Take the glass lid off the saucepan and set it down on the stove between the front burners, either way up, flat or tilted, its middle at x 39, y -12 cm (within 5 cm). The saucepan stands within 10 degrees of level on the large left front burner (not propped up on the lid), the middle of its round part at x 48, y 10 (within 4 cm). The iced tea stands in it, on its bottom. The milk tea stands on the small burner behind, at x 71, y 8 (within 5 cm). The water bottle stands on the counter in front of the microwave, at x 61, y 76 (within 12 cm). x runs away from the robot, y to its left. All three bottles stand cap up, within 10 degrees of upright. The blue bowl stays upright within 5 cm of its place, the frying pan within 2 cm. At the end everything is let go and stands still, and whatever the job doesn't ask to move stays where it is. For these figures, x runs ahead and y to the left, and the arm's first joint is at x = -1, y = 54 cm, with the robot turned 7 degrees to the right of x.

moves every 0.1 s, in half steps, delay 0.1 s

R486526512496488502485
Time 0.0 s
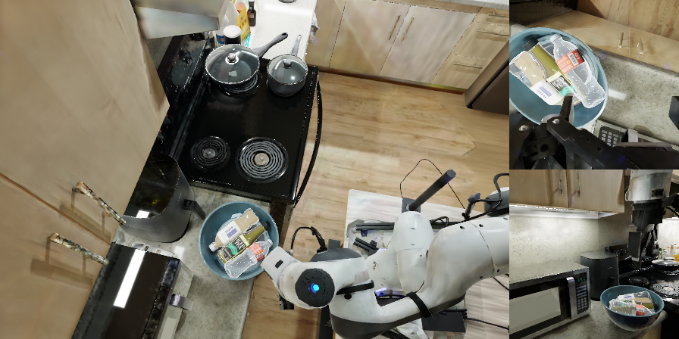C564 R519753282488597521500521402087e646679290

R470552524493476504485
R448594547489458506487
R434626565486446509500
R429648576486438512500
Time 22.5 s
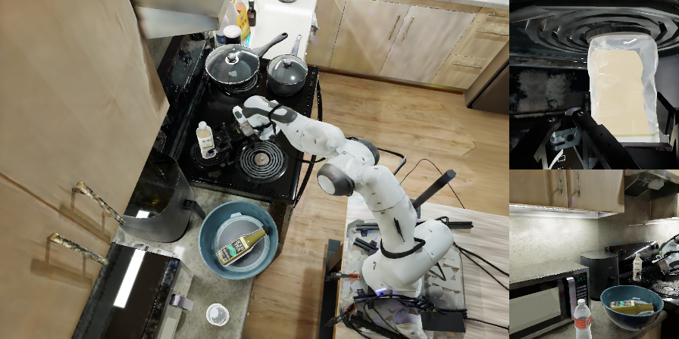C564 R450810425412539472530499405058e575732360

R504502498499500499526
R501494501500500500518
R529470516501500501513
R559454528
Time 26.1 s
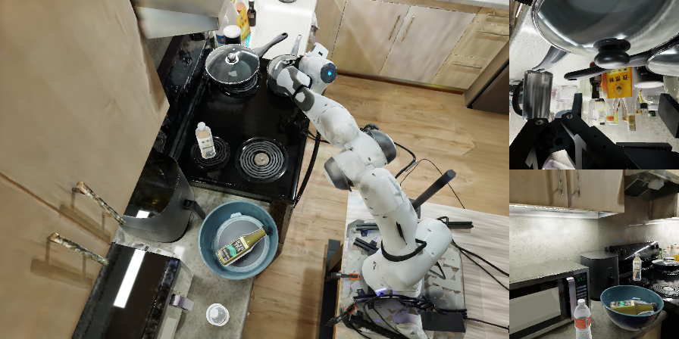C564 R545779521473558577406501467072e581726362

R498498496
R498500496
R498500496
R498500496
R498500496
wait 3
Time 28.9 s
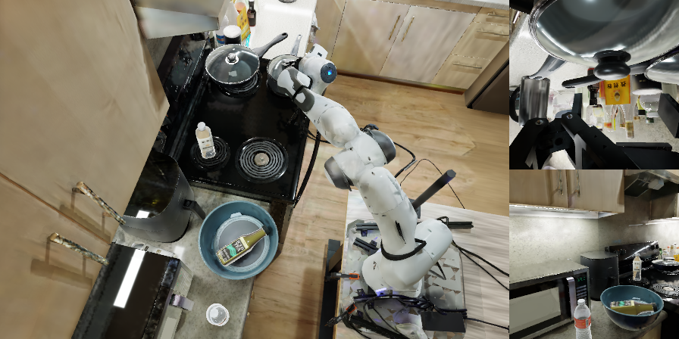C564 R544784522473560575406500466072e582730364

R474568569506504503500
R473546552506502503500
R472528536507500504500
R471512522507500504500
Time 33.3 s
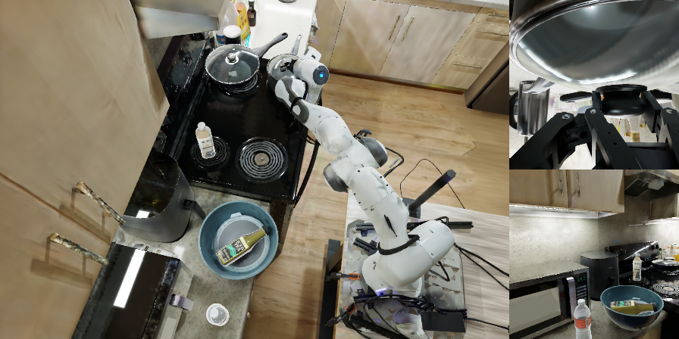C564 R541793531473558577406500467040e585750371

R474412416500530500490
R473444365499538501490
R477476328499542501490
R502514305496538502490
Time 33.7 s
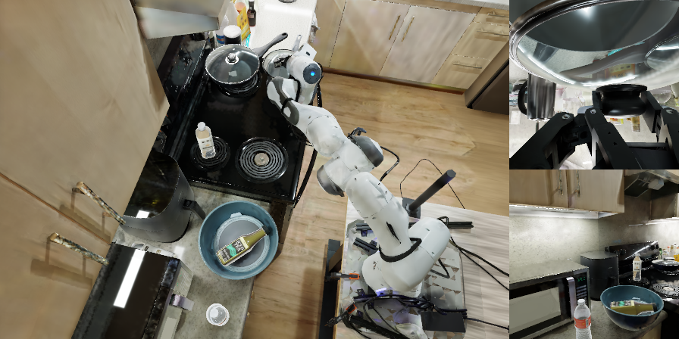C564 R533779522480556581403501476040e575736361

R544550295493538499490
R581572299491536497490
R594570306493532496490
R575562343499524499490
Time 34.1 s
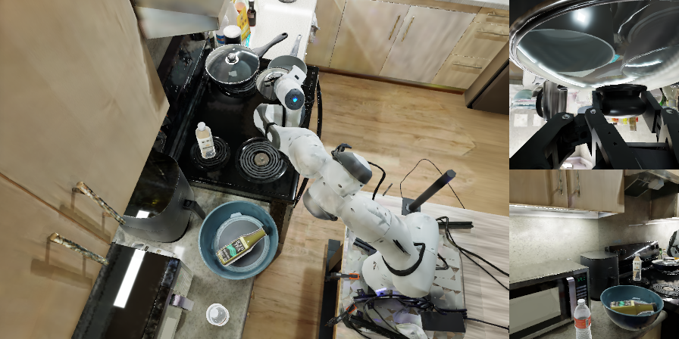C564 R529784493491558581401501489040e560722338

R545550378503518503490
R526556428506512505490
R517562470509508505490
R510570501510506507490
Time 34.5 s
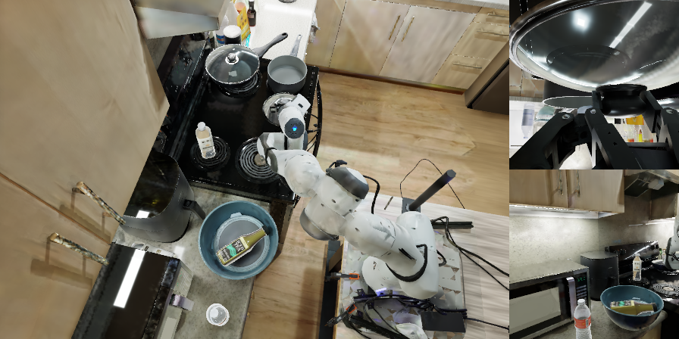C564 R535798472499561579400503496040e556718325

R508572521510504507490
R507554534510504507490
R504538539511504505490
R497520544514504505490
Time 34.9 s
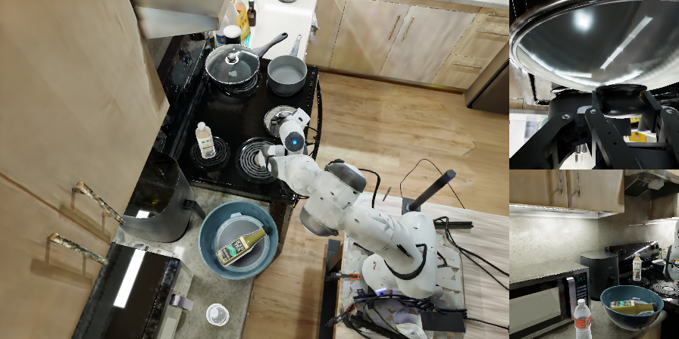C564 R537814468500562578400503498040e556721329

R492512544514502505490
R493510540511502505490
R496508537509502505490
R500506535507502504490
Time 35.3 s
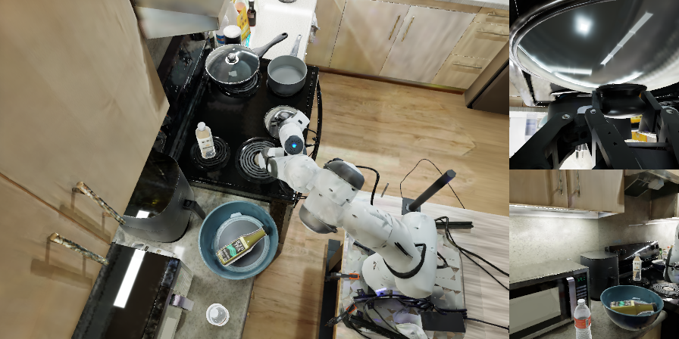C564 R537815470499560580400502498040e556723332

R500504533506502503490
R501504531506502503490
R501504531507502501490
R501504528506502503490
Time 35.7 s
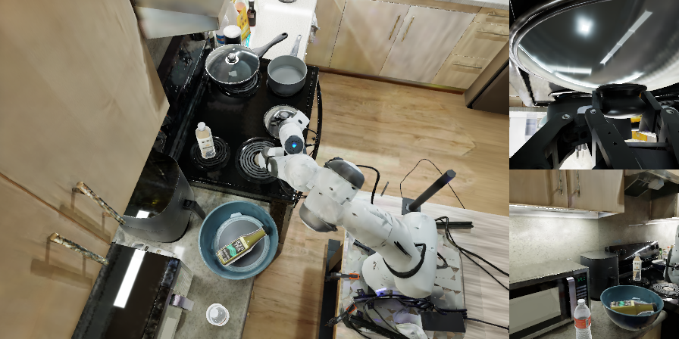C564 R537816471499559580400501498040e556724333

R501504523
R499504513
R499504504
R497504497
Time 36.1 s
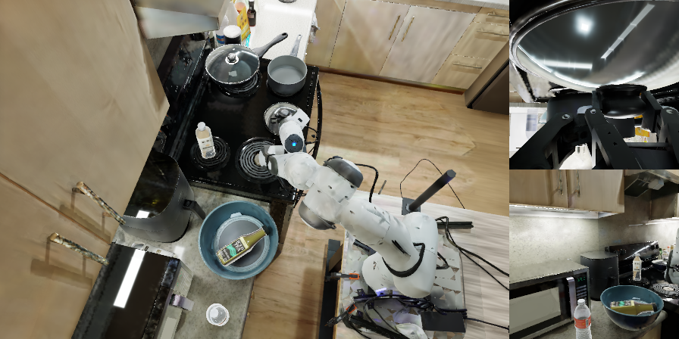C564 R537816474499557582400501498040e556726335

R497504494
R498504493
R498504493
R497504497500500500526
R499502501500500500526
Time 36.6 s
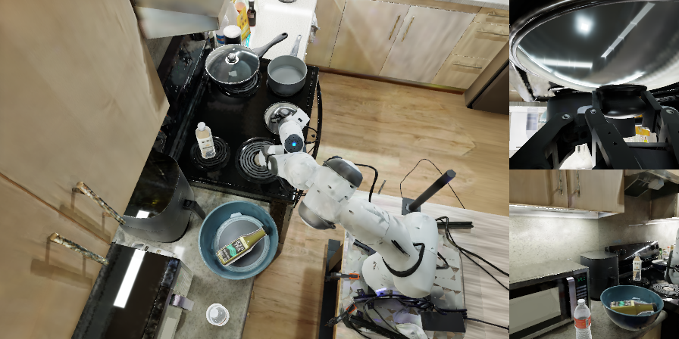C564 R537816475499557582400501498040e556727335

R499502501500500500526
R500500503501498499518
R504466496500498497530
R507430487500500497522
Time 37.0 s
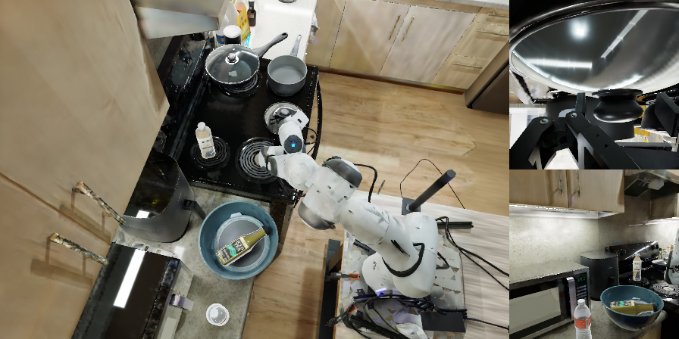C564 R536816474499557582400499499067e556727335

R523396511493502502477
R539370531486506506467
R563388573478512509462
R580412610475516512473
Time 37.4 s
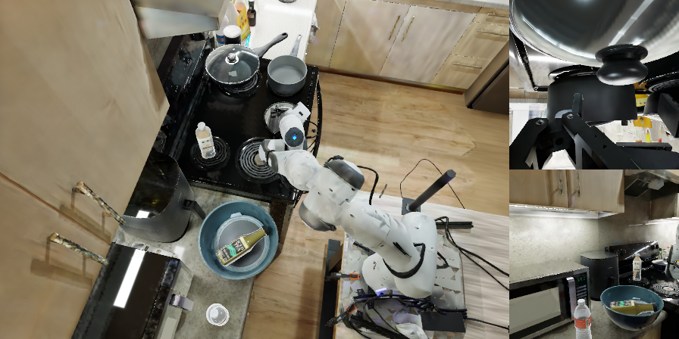C564 R538806479500558581400498501066e557724334

R585440637476522508484
R589460654482524502494
R585470661489528495500
R576478664492528488500
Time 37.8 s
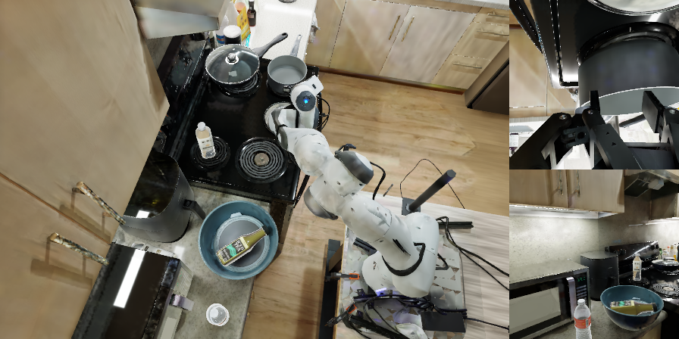C564 R555797499507569572402493516044e563726344

R553486640497524486500
R532488615500518486500
R505490573501508487500
R487486543501502490500
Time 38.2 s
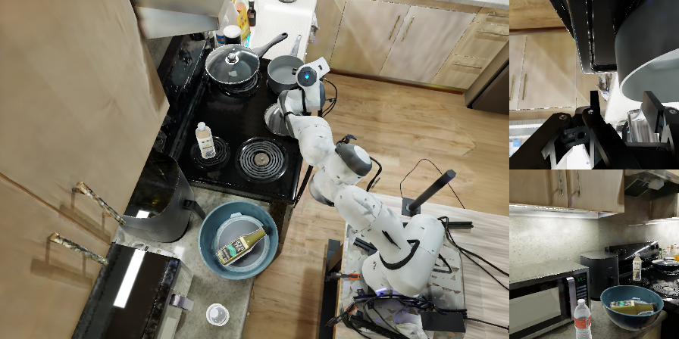C564 R566797515518571568404497528044e568737356

R478480521501498493500
R478474509
R483470503
R489470503
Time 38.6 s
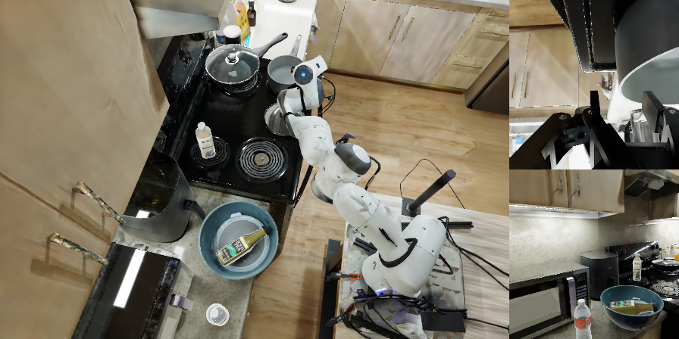C564 R565798519520570569404499529044e570742359

R493474502
R496484499
R499496499
hold
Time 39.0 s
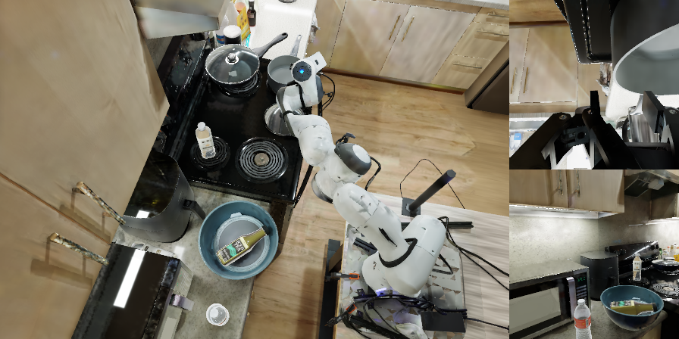C564 R563794520520570569404500528044e570742359

R500504497
hold
hold
hold
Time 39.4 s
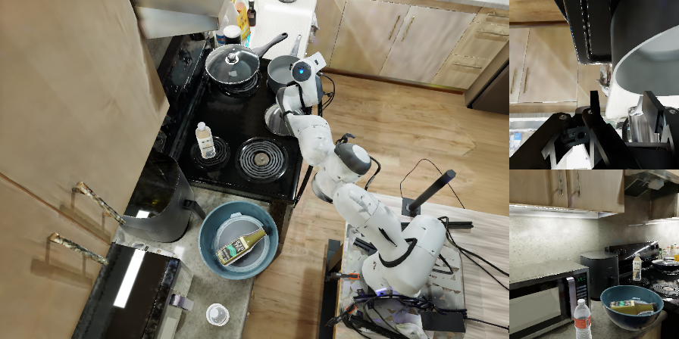C564 R563795520520570569404501528044e570743360

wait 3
R503528511
R505556524
R507576534
R506586541
R503580544
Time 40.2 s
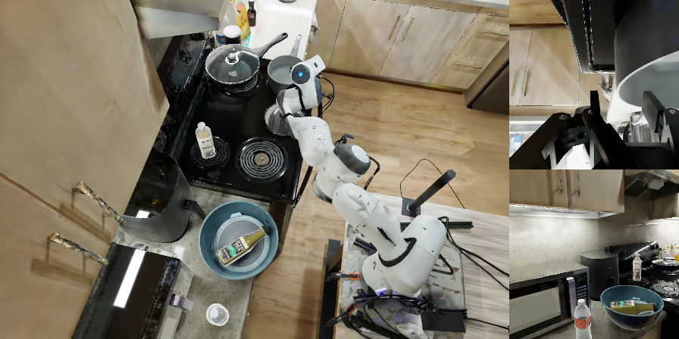C564 R564801520522570568404502528044e571746361

R499570542
R493544534504498504500
R490522526503498506500
R489508517503498506500
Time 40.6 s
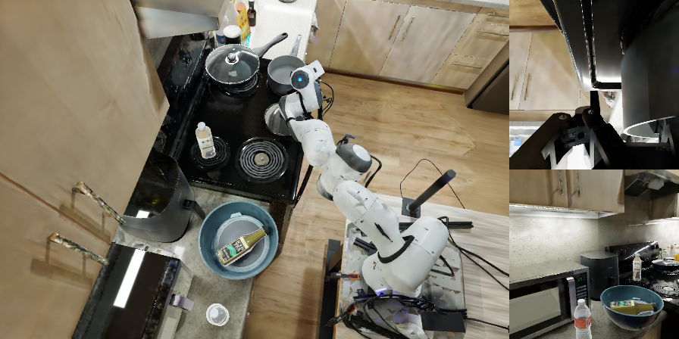C564 R566811524522570568404503529044e576754366

R492506512
R492504509
R493504507
R496502507500500503460
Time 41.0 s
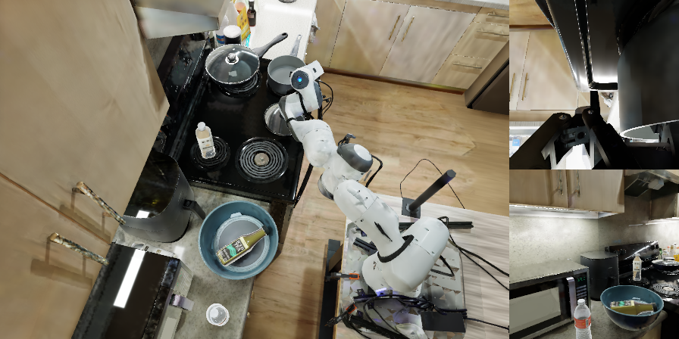C564 R565812525521570569404502528044e578756367

R499502507500500503460
R499500504500500503460
R500502503500500500470
R501504499499500499480
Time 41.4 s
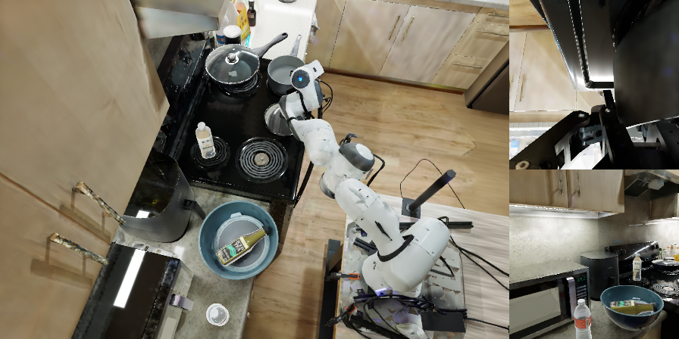C564 R565811527520569569404500528015e579756368

R501506496499500499490
R501508496499500499490
R501508496499500499490
R501508496
R501508496
R501508496
R501508496
R501476493497500500490
R500444492494498503490
R490412464495496506490
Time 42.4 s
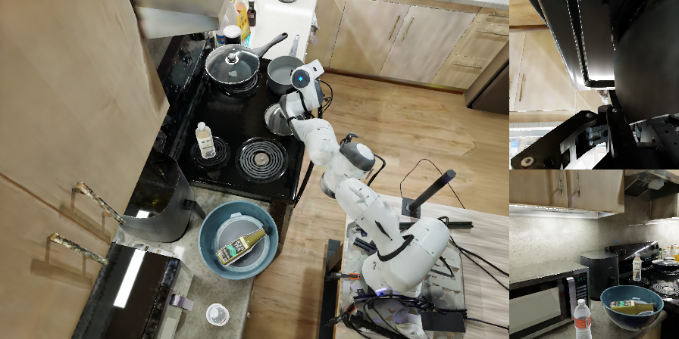C564 R565811527520570569404499528010e579755368

R479380437493492507490
R461376392495488509491
R445386353496484510491
R436408322498482511491
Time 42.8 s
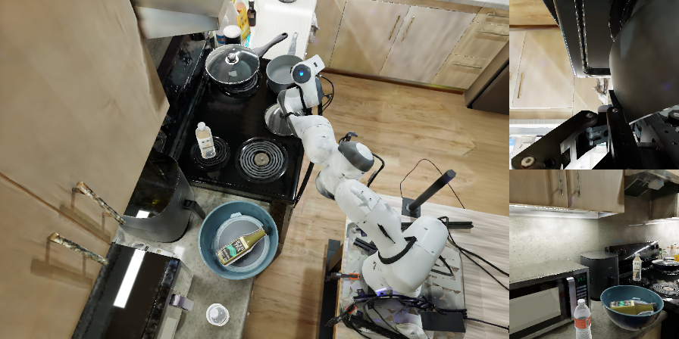C564 R562801521518571568403501525010e573745362

R439432301498482511491
R448450292498482511491
R457460291498482511491
R467468292498480511491
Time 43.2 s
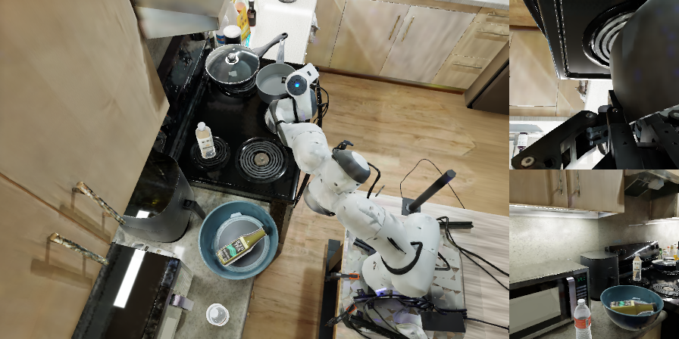C564 R549793498511571569401501515010e561726342

R475470296499478510491
R480476301499478510491
R483484304500478511491
R482494308500476511491
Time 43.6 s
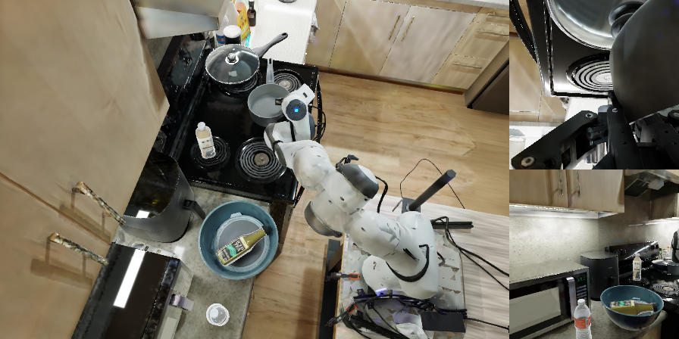C564 R540794471504572569400500505010e560711323

R484500312502474510491
R484506315502474510491
R481508315500474511491
R485516343500478511491
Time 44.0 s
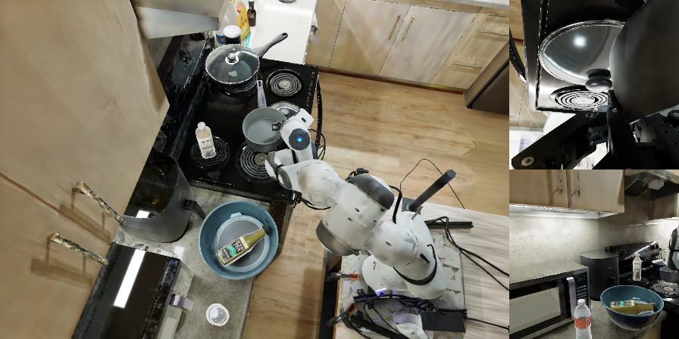C564 R534800445495573569400501492010e564701310

R491522372500482511491
R503516423502488510491
R514506467505494510491
R520500494505498510491
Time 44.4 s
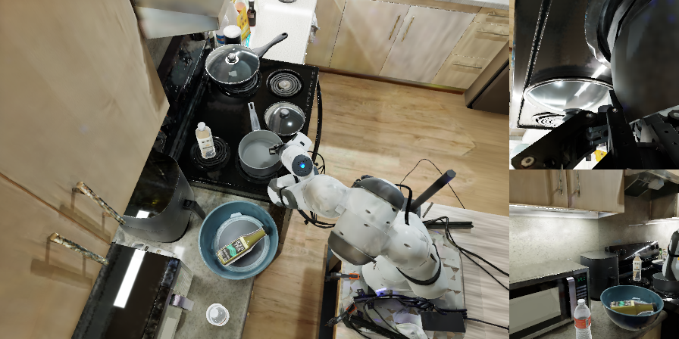C564 R530808426488573567401500483010e568696306

R520502502502500510491
R520504502502502510491
R518508501502502507491
R520504496500502506491
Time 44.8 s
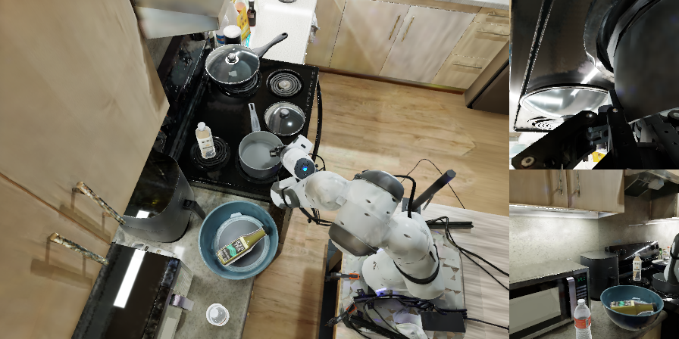C564 R530811426486572567402498482010e569696310

R520502494
R521502492
R521502492
R521502492
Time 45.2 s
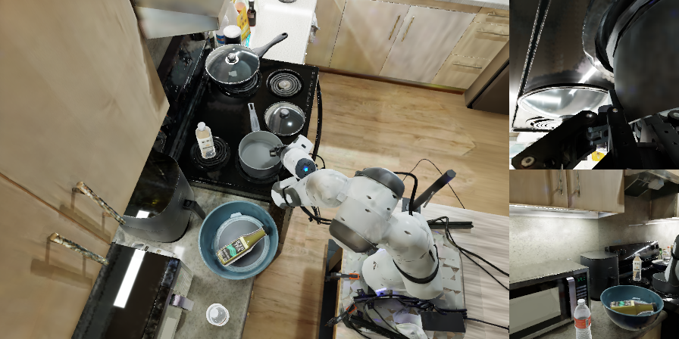C564 R530811427484572568402497481009e570696312

R521502492
R521502492
R521502492
R511502497499502501530
R499502501500500500530
R499500501500500500529
R503498506501502501519
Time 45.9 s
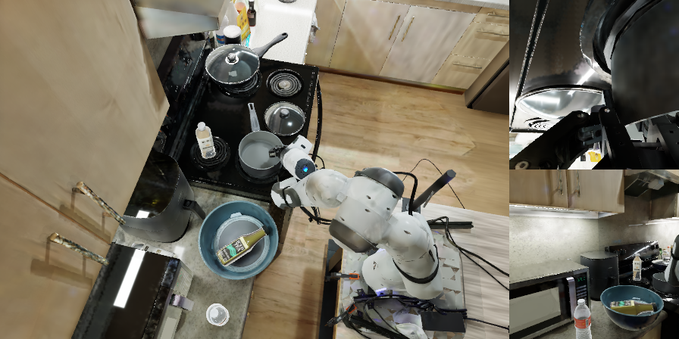C564 R529812426484572567402497480026e570696312

R510462504501502501509
R514430502
R514386494500500500500
R511356483
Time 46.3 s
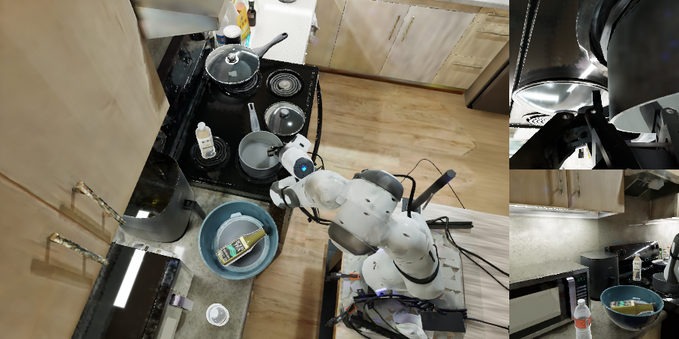C564 R528808428485571569402498480040e570696309

R494370459496480496540
R480398443494462492540
R475454433491448486540
R478492430491438481535
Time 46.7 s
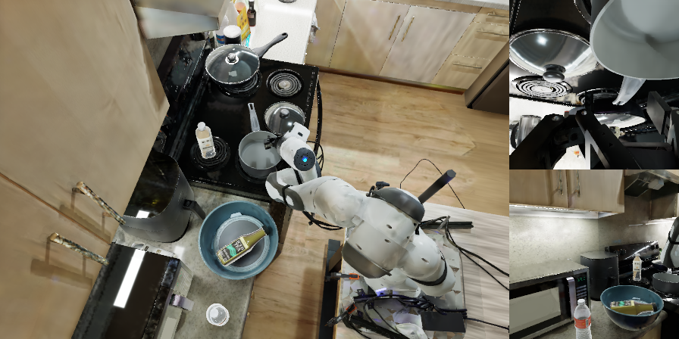C564 R523788424480570569405504469058e576690297

R475514430491434481525
R469518430491430481515
R461514428491428483506
R457508429491428483500
